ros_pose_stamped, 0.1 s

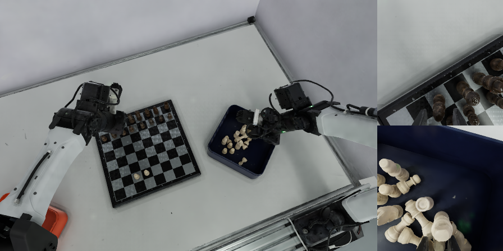R 322 -307 33, 29 46 -84, 84 -55 -1, 20. L 502 89 65, 37 -22 -90, -53 -85 0, 26. Camera 127 -12 771, 36 -14 -92, -36 -93 0
right_pose: {position: {x: 0.3217, y: -0.3067, z: 0.0329}, orientation: {x: -0.845, y: -0.454, z: -0.247, w: 0.138}}
right_gripper: {position: 0.0202}
left_pose: {position: {x: 0.5020, y: 0.0894, z: 0.0647}, orientation: {x: 0.938, y: -0.267, z: 0.212, w: 0.058}}
left_gripper: {position: 0.0263}

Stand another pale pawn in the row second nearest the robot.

right_pose: {position: {x: 0.3226, y: -0.3045, z: 0.0320}, orientation: {x: -0.849, y: -0.451, z: -0.243, w: 0.132}}
right_gripper: {position: 0.0196}
left_pose: {position: {x: 0.5069, y: 0.0884, z: 0.0602}, orientation: {x: 0.938, y: -0.267, z: 0.214, w: 0.060}}
left_gripper: {position: 0.0257}
